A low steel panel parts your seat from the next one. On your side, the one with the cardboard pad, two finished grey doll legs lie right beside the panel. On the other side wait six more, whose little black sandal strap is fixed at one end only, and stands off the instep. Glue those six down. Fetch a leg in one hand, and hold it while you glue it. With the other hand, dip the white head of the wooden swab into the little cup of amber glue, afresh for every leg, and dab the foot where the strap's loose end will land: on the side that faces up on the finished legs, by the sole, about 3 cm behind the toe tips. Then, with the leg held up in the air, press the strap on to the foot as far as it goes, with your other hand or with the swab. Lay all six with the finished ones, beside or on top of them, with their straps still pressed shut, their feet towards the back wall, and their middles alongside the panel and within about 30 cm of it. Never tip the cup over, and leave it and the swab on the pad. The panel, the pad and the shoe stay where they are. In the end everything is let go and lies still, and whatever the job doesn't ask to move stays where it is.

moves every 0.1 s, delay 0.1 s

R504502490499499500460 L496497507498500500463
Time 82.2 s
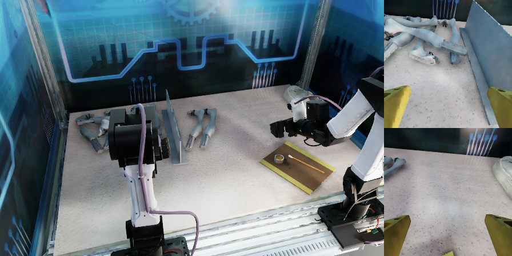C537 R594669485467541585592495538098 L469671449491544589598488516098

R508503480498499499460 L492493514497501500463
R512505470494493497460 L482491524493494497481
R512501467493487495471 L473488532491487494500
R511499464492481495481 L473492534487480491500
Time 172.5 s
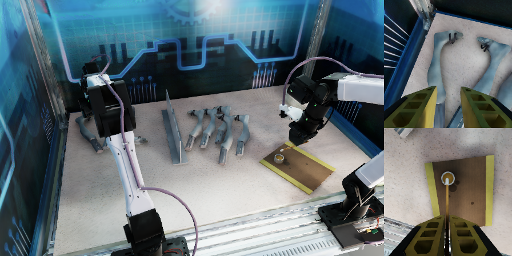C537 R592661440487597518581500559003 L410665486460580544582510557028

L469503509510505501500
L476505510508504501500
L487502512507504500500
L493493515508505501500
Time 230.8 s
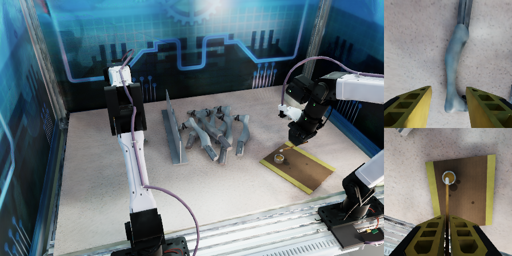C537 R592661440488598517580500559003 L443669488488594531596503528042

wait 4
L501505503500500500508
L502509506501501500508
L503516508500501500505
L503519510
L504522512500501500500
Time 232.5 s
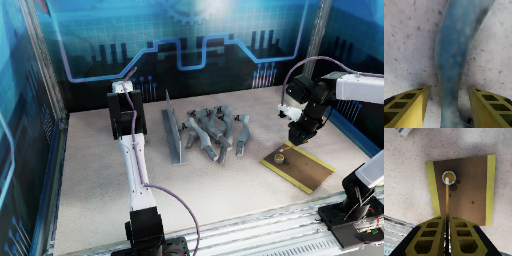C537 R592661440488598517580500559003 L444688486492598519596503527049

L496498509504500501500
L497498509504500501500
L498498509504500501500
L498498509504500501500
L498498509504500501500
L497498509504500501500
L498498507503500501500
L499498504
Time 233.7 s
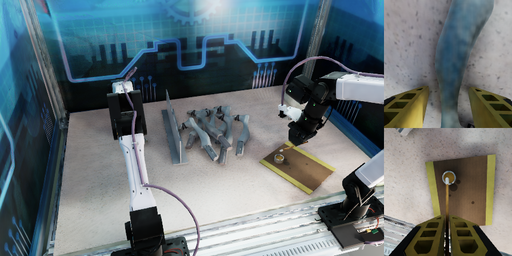C537 R592661440488598517580500559003 L444688488491597522596503527049

hold
hold
hold
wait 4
L500499499500500500460
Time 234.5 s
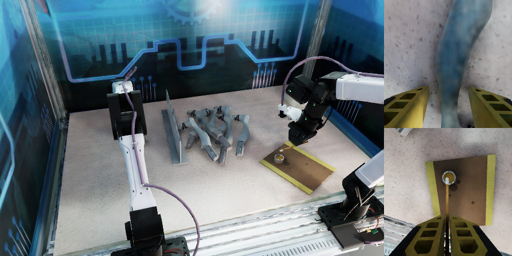C537 R592661440488598517580500559003 L444688489491597523596503527049

L500499499500500500460
L500500499500500500471
L500500499499500500482
L500500499499500500482
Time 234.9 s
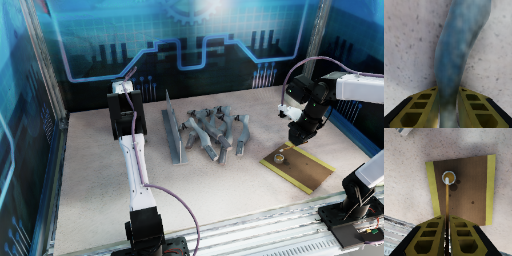C537 R592661440488598517580500559003 L444688489491597523596503527019

L500500499500500500482
L499472503505500501490
L498444506510500503490
L500440501510491502490
L501437495510482502490
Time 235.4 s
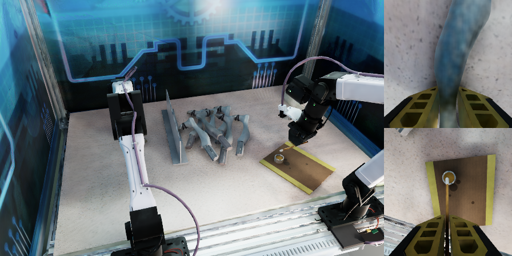C537 R592661440488598517580500559003 L444687489491597524596502527019

L502441487509471500490
L504453481506464499490
L507464475505458497490
L510470470503455496490
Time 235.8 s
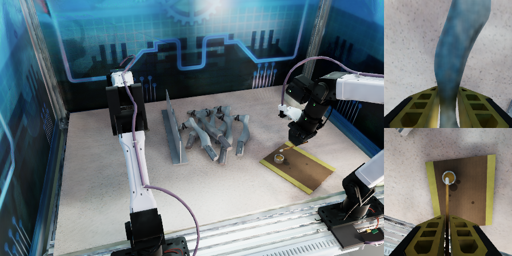C537 R592661440488598517580500559003 L444675486486595526586499550019

L511473461503452496490
L511471458503451497490
L512474450503450498490
L512476448503450499490
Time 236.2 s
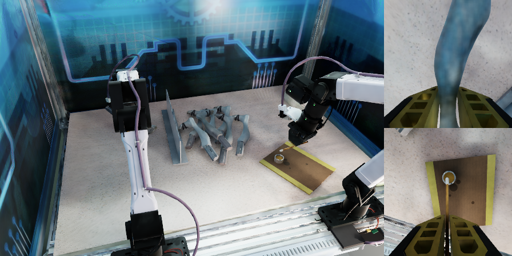C537 R592661440488598517580500559003 L449673475483597517557496582019

L512483448503450499490
L510489453504450500490
L509495458505450501490
L507499463506451502490
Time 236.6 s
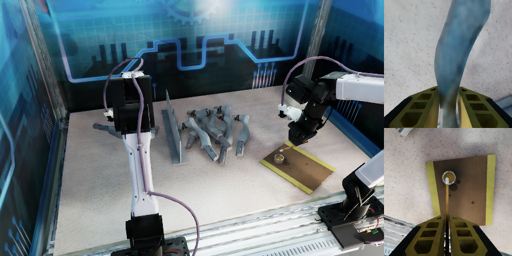C537 R592661440488598517580500559003 L454672461482598507515496599019

L505501469507455504490
L503501474507458505490
L500513480503467506490
L498525482498474506490
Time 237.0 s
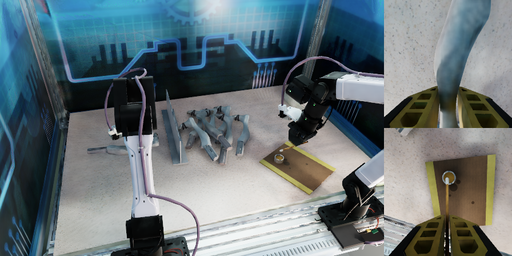C537 R592661440488598517580500559003 L458678450481598498473497596019

L496527489495485505490
L496529492493492504490
L496520493494497504490
L496508495497498505490
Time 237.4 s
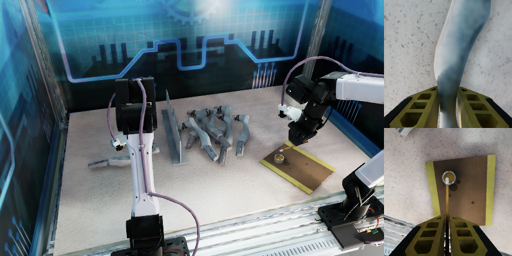C537 R592661440488598517580500559003 L458686447482598491459501591019

L496499497499499505490
L496498497499499505490
L496498496499500505490
L496498496499500505490
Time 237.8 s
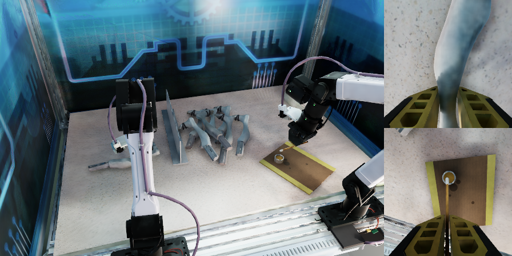C537 R592661440488598517580500559003 L458687447482598490458502591019

L496498496499500504490
L497499496499500503490
L498499496
L499499496
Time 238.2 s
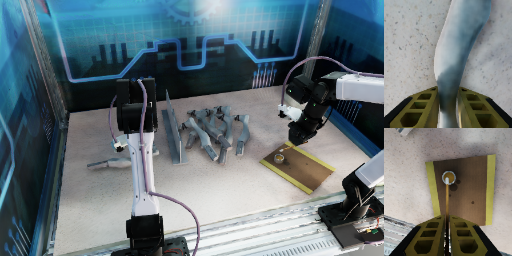C537 R592661440488598517580500559003 L457687447479597490458500591019

L500499497
L500498499
L500498500
L500497500
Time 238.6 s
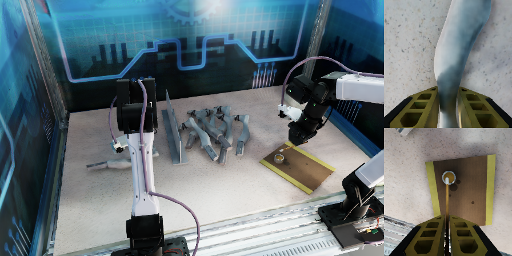C537 R592661440488598517580500559003 L457687446478597489458501591019

L500498500
L500497500
L500498500
L500498500
L500497500
L500497501
L500497501500500500514
L500498501500500500514
L500498501500500500511
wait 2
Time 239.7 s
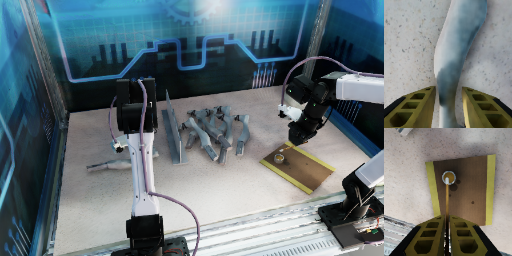C537 R592661440488598517580500559003 L457687446478597489458501591031

hold
L501483501504500500500
L502466502508500500500
L503451500511501500500
L505447495511502499500
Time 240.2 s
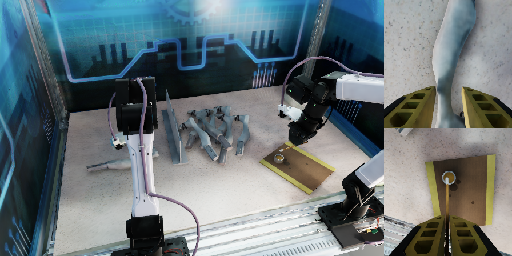C537 R592661440488598517580500559003 L457681448477597495458494591031

L505459492506514496500
L505472491500525493500
L505488492495536491500
L505497495493542490500
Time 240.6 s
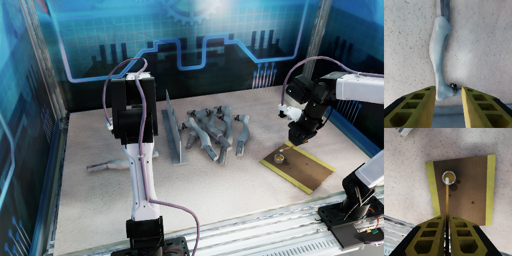C537 R592661440488598517580500559003 L458664448477597509470484594031

L504500498494546491500
L505500501496548491500
L506500503497550491500
L505500503499550490500
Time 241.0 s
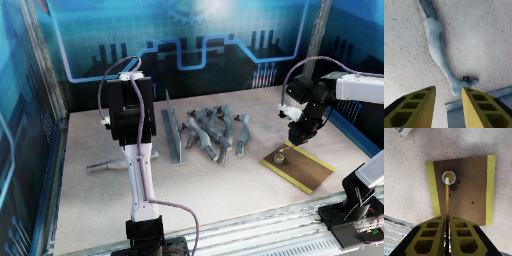C537 R592661440488598517580500559003 L458664446487599509509492599031

L505501504500550491500
L505504503501550491500
L505505504503550491500
L505506505505550491500
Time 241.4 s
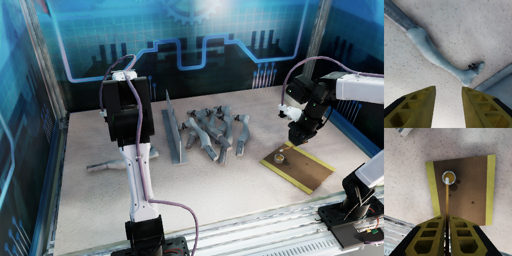C537 R592661440488598517580500559003 L458663445497599511551492585031

L505507505506550491500
L505508505508550491500
L505510504509550491500
L505512504510549491500
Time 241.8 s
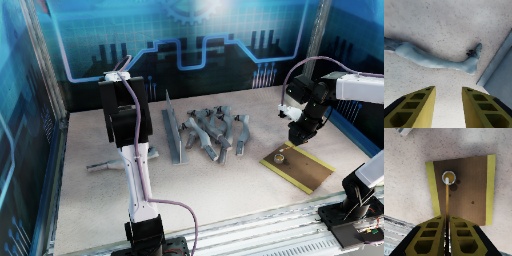C537 R592661440488598517580500559003 L458662444506599515583487553031

L505514504512549491500
L506516504513549491500
L506517504514548492500
L506517504516548492500
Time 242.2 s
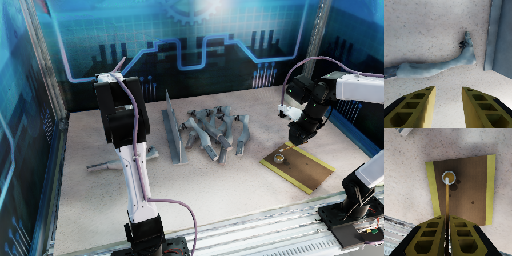C537 R592661440488598517580500559003 L457662444516597519598481510031

L506517504518547492500
L505517504520547492500
L505516505522546493500
L505515506524546493500
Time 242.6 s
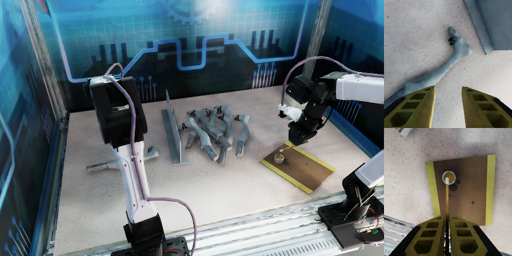C537 R592661440488598517580500559003 L456663442527593523592482466031

L505515507526544494500
L503515507528543494500
L502514507528540494500
L501513508528537495500
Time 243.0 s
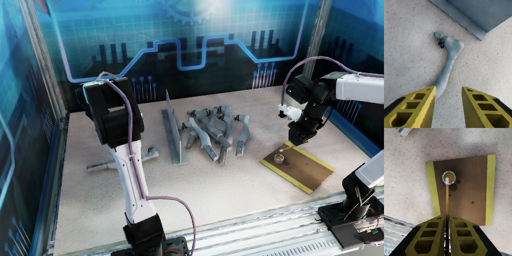C537 R592661440488598517580500559003 L455664441538588528570492429031

L500513506526532495500
L500513504523529495500
L494515503517520495500
L489518503511513495500
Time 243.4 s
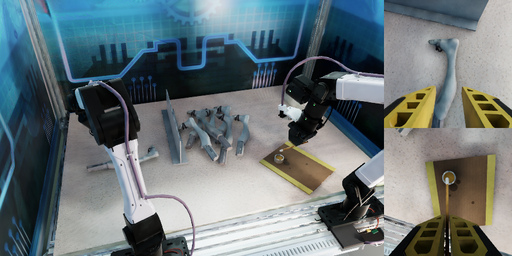C537 R592661440488598517580500559003 L452666440545583532545509411031

L492515504507507494500
L497510506506504493500
L501505507505503493500
L502504508505501493500
